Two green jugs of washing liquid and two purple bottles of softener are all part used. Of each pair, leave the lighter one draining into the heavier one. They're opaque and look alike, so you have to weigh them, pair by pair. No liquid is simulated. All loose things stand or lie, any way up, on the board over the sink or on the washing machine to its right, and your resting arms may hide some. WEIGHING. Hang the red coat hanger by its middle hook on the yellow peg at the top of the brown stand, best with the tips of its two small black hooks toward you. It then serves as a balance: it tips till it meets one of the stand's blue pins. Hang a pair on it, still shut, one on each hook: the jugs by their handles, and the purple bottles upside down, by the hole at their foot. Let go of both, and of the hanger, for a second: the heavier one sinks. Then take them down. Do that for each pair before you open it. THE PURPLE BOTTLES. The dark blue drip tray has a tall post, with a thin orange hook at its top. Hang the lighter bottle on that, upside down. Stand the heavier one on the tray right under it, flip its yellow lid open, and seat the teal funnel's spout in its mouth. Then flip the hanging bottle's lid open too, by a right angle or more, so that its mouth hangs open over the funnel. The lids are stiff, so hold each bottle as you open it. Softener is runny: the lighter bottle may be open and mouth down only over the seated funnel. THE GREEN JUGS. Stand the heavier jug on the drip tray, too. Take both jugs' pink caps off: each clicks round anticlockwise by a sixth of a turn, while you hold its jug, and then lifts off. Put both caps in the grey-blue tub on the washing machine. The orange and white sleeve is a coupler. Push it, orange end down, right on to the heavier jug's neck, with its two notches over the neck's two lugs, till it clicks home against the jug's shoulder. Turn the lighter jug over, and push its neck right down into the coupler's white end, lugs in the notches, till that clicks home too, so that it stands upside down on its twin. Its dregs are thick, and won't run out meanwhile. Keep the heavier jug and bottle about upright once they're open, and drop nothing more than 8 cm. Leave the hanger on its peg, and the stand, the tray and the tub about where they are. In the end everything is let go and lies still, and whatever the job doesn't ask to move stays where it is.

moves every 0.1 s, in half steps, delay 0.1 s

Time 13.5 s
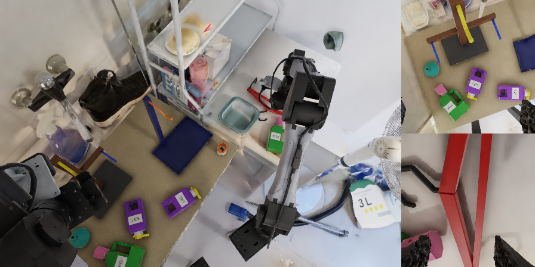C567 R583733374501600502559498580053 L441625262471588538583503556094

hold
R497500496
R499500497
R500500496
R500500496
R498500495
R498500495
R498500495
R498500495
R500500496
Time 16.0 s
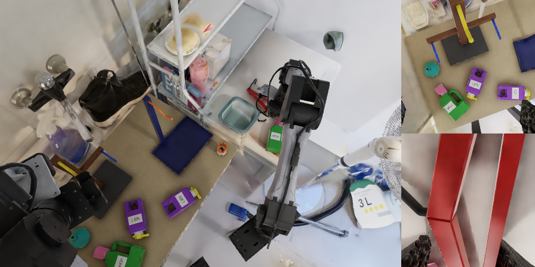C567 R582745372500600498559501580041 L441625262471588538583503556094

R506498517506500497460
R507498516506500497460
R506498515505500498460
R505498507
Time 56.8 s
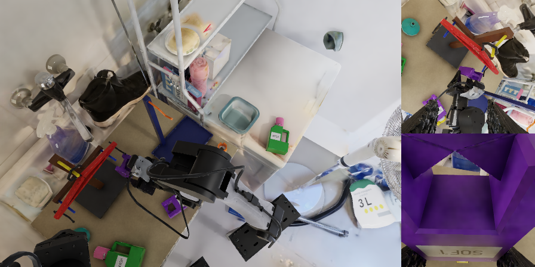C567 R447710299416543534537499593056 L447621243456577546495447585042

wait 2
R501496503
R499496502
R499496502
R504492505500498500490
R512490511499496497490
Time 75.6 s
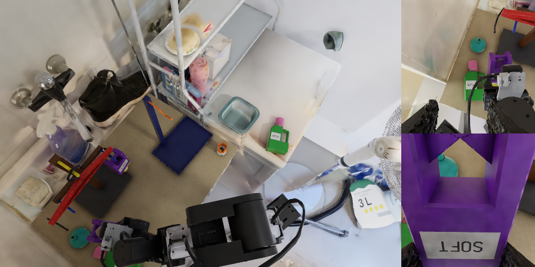C567 R442705251426565521521492598056 L451635221439578517527500596042

R429434493492504532490
R429434495492504532490
R438438496493504530490
R445438492493504530490
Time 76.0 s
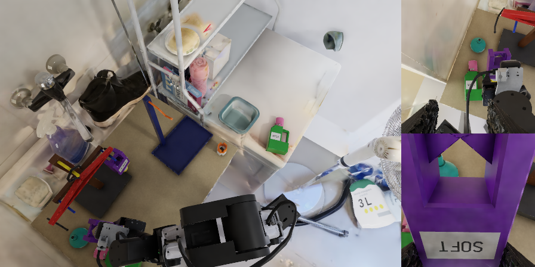C567 R439704251426563521522493597056 L451635221439578517527500596042

R450438491493502528490
R450436491493502530490
R448436490493502530490
R448436490493502530490
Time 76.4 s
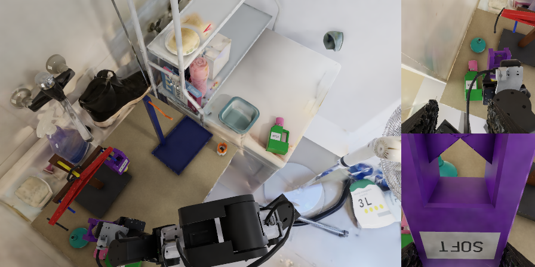C567 R439704251425563521522493597056 L451635221439578517527500596042

R455440491494502527490
R467454493495502522490
R481470497495502513490
R491482500498502508490
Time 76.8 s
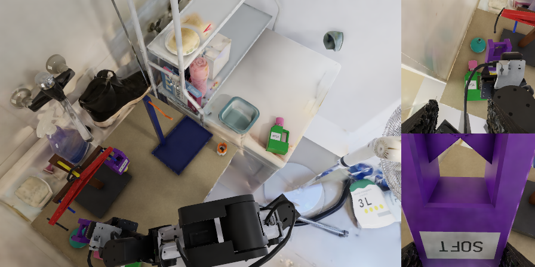C567 R433698250419556520523498597056 L451635221439578517527500596042

R496488500
R497490501
R498492499
R500494500
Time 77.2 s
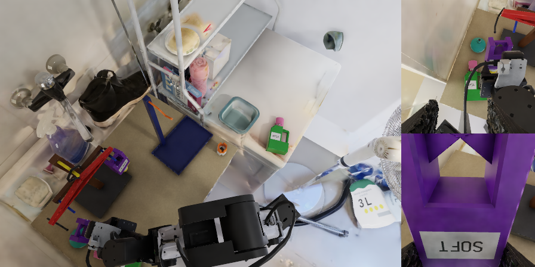C567 R433698250419555520523498597056 L451635221439578517527500596042

R500494500
R499496502
R500496500
R500496500
R500496500
R500496500
R500496500
R500496500
R500496500
R500496500
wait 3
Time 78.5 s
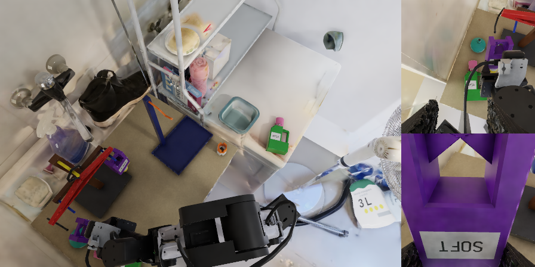C567 R433697250418554521524498597056 L451635221439578517527500596042

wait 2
R489496496499496502490
R477492492500494504490
R469494490500492504490
R468502492501490503490
R467510498500492500490
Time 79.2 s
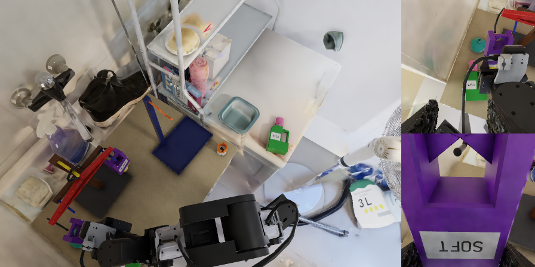C567 R429692249416550520523500597056 L451635221439578517527500596042

R465520501501494498490
R476532498500494496490
R491544495500492491490
R490556497501490489490
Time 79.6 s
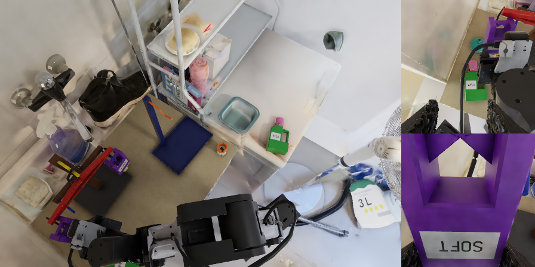C567 R424689250414547520524501597056 L451635221439578517527500596042

R478558499501492489490
R480556498501492489490
R479554500500492491490
R484554500500492491490
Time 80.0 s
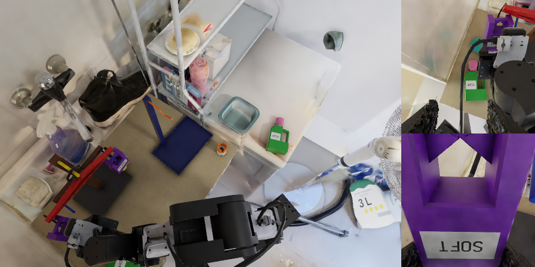C567 R421691251414547520523501597056 L451635221439578517527500596042

R482556504500492491490
R487554502500492491490
R494556499499492493490
R497556496499492493490
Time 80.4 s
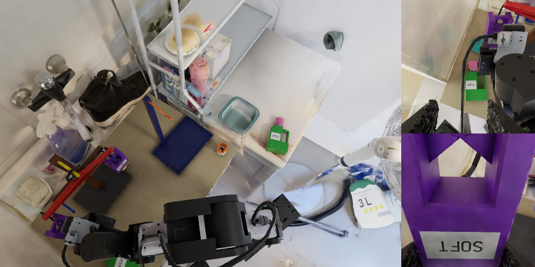C567 R418693252415548520523500597056 L451635221439578517527500596042

R498560495499492493490
R498560495499492493490
R498552495499492493490
R498546495498494495490
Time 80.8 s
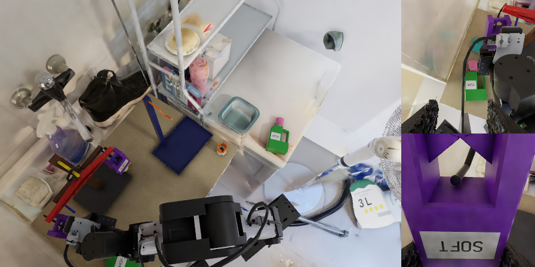C567 R418696253415549520523500597056 L451635221439578517527500596042

R497538494500494496490
R497538496500494496490
R498538495500494496490
R498538495500494496490
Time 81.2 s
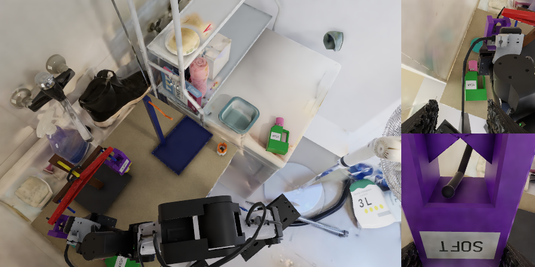C567 R418697253415549520523500597056 L451635221439578517527500596042

R500534496500494496490
R502520496499494497490
R499506497
hold
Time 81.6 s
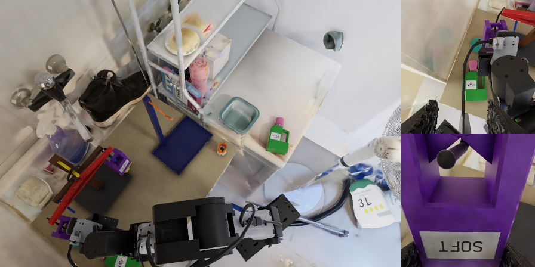C567 R418701252416551518521499598056 L451635221439578517527500596042

hold
R503504499
R504504502
R504506502
